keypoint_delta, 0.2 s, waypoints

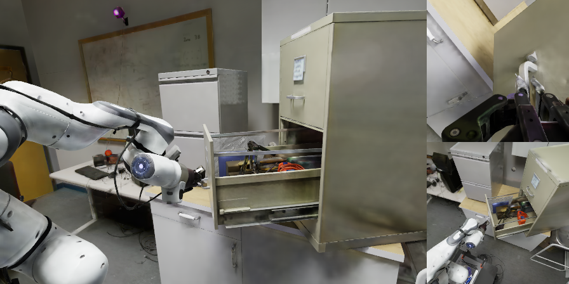R -72 362 836, 37 50 78, 75 -66 7, 12. Camera 590, -1 23 97, 100 5 0

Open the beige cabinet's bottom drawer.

R496500500490510498512491501
